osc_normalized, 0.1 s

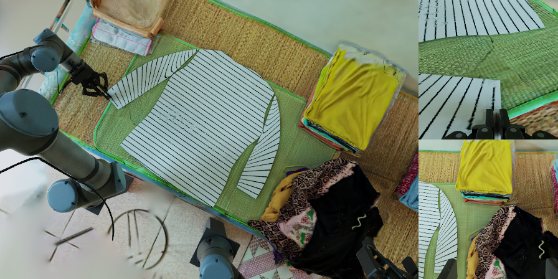R 339 -532 568, 49 -1 -87, 0 -100 1, 88. L 394 416 33, -27 -69 -67, -93 36 0, 9. Camera 340 -108 1152, 7 4 -100, 45 -90 0

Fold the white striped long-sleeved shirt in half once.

[0.000, 0.000, 0.000, 0.000, 0.000, 0.000, -1.00, -0.001, -0.002, 0.036, 0.038, -0.004, 0.000, 1.00]
